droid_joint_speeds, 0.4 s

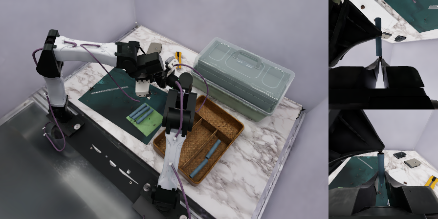R joints 27 135 76 74 -65 11, 400 71 139, -4 99 12, 100 4 3, 17. L joints -47 109 95 -59 -37 100, 384 92 206, 60 25 -76, -57 80 -18, 4. Camera -58 -349 831, 41 32 -85, 62 -79 0

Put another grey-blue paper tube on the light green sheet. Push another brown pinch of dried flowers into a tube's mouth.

[0.00, 0.00, 0.00, 0.00, 0.00, 0.00, 0.89, 0.00, 0.00, 0.00, 0.00, 0.00, 0.00, 0.99]
